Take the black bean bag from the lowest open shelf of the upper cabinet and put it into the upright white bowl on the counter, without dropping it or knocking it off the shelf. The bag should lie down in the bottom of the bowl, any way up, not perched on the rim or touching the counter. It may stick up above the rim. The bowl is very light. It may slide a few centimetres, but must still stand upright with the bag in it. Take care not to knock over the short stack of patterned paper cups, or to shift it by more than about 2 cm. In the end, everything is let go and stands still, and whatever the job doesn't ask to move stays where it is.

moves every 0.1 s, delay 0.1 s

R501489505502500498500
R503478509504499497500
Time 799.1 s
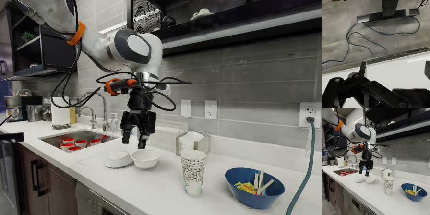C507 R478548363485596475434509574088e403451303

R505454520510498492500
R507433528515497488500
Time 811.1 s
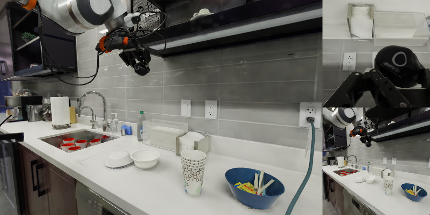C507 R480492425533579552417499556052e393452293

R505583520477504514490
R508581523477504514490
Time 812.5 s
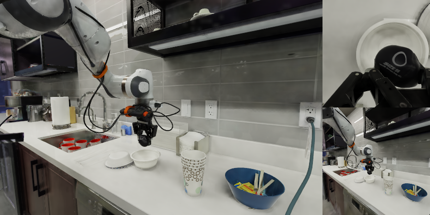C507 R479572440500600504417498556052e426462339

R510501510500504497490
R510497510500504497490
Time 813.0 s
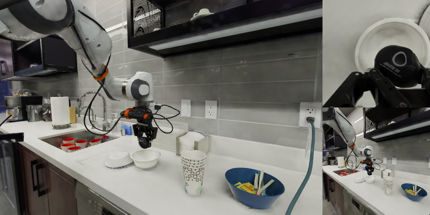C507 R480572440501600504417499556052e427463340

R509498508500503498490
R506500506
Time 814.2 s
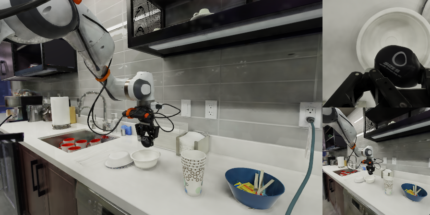C507 R482572443503600504419500559052e428464341

R500498498
R500498498
R500498498
R500499498
R499499499
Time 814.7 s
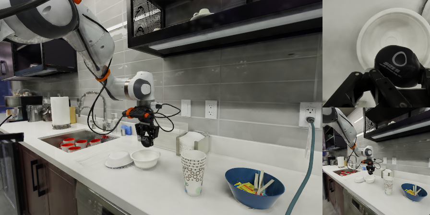C507 R482572443503600504419500559052e428464341

hold
hold
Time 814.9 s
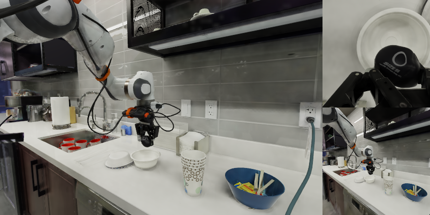C507 R482572443503600504419500559052e428464341

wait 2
R498510500
R497519501
R496534502
R496546506
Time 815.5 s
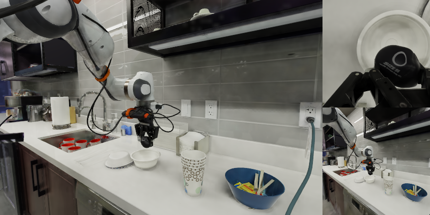C507 R481574442502600503419500559052e428464341

R498552508
R499553509
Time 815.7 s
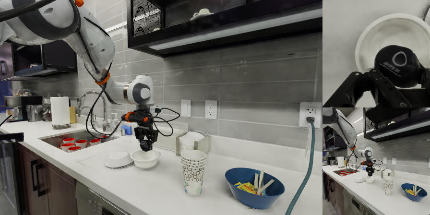C507 R480580441502600502419500558052e429466343

R501546509
R502538509
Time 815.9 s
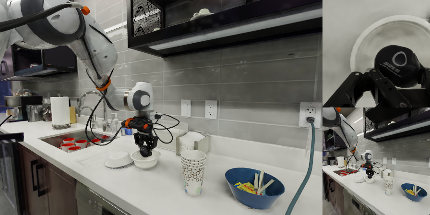C507 R480587442501600502418500557052e431468345

R502528508502502498490
R502521508502502498490
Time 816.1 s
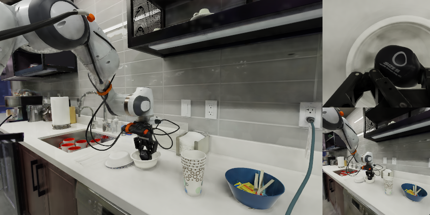C507 R480592442501600502418500557052e432469347

R502514507502503498490
R502510506502503498490
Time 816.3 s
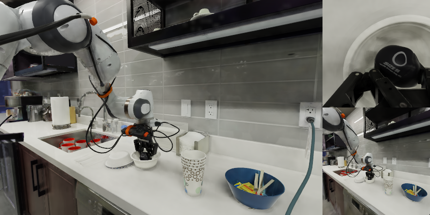C507 R480593442501600503418500557052e433470347

R503507506502503498490
R503507505501502498490
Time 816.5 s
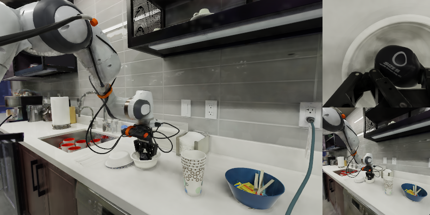C507 R480593442502600503418500557052e433470348

R502507505501502498490
R502507505501502499490
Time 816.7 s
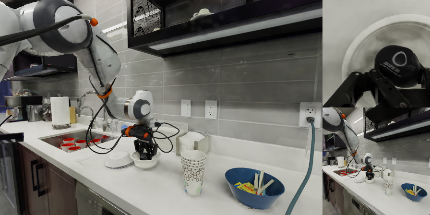C507 R480594443502600503418500557052e433470348

R502506504
R502505503
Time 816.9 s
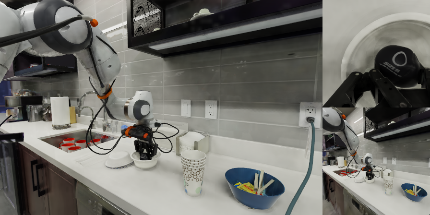C507 R480594443502600504419500558052e433470348

R502503502
R501500502
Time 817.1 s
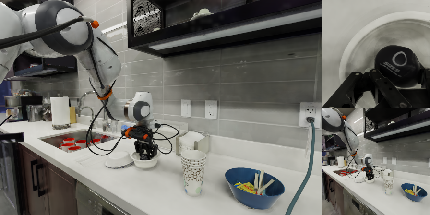C507 R480595443503600504419500558052e433471349

R500499502
R500498502
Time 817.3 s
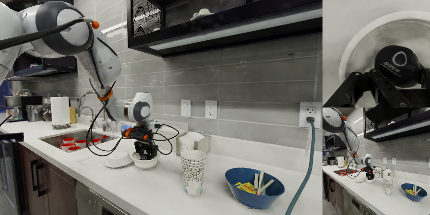C507 R481595444503600504419500559052e433471349

R500498501
R501498501
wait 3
